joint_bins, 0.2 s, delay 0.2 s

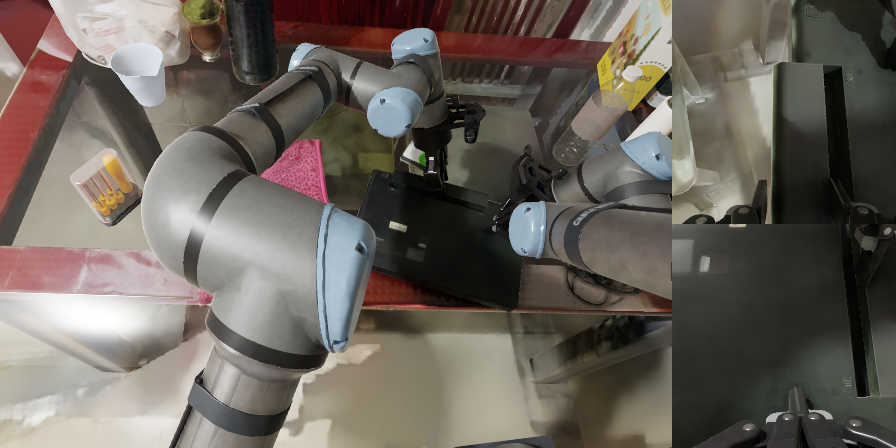R joints -96 -102 -132 -29 114 -72, 449 -375 46, 17 39 -90, 92 -39 0, 0. L joints -120 -145 -53 -77 64 82, 569 -309 36, -29 -33 -90, -91 39 15, 45. Camera 67 14 762, 50 -10 -86, -11 -99 6

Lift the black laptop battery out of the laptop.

128 128 128 128 128 128 1 128 135 113 148 130 128 131
